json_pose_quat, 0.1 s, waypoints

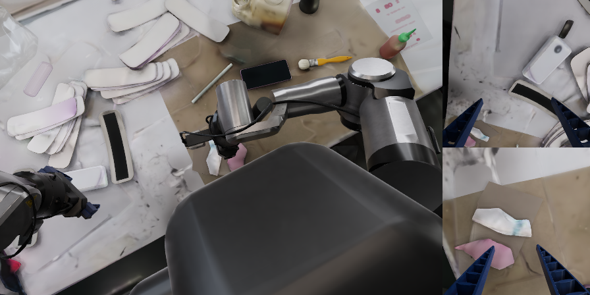R 277 -83 75, 2 14 -99, 98 -19 0, 63. L 308 307 171, 0 0 -100, 93 37 0, 100. Camera 138 -11 905, 15 -8 -99, -46 -89 0
{"right": {"position": [0.277, -0.083, 0.075], "rotation": [0.045, -0.770, -0.634, -0.051], "gripper": 0.063}, "left": {"position": [0.308, 0.307, 0.171], "rotation": [0.002, -0.560, -0.828, -0.001], "gripper": 0.100}}

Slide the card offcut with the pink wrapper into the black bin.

{"right": {"position": [0.271, 0.008, 0.068], "rotation": [0.050, -0.742, -0.666, -0.060], "gripper": 0.064}, "left": {"rotation": [0.003, -0.564, -0.825, -0.002]}}
